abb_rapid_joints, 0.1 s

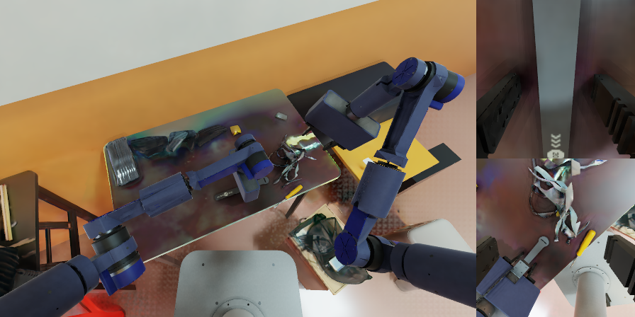R joints -59 107 101 -114 -5 123 21, 507 -225 211, 16 25 -95, -48 -82 -30, 67. L joints 34 114 -27 -50 -29 91 7, 440 -16 12, 1 0 -100, -94 -35 -1, 43. Base. Head 0 60. Camera 135 -1 751, 50 0 -87, 0 -100 0
T_ROB_R: MoveAbsJ [-58.7,107.4,101.2,-113.8,-5.2,122.9,20.8], vmax, fine, tool0;
T_ROB_R: g_MoveTo 66.8;
T_ROB_L: MoveAbsJ [34.3,114.1,-26.9,-50.2,-28.9,91.3,6.9], vmax, fine, tool0;
T_ROB_L: g_MoveTo 43.4;
Set_base [0.0,0.0,0.0];
Set_head [0.0,60.0];

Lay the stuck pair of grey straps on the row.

T_ROB_L: MoveAbsJ [34.3,114.1,-26.9,-50.2,-28.9,91.3,6.8], vmax, fine, tool0;
T_ROB_L: g_MoveTo 36.9;
